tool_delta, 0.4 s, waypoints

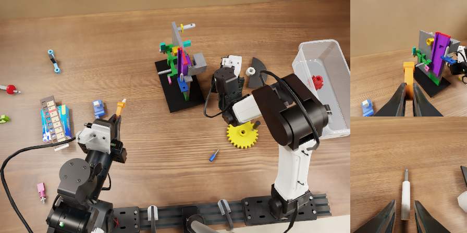R 170 864 511, 10 48 87, 99 0 -12, 23. L -145 646 248, 25 14 96, 97 -1 -25, 9. Camera 891, -1 93 37, 100 1 0

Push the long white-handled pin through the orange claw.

R491500511501497499501 L500500500500500500491
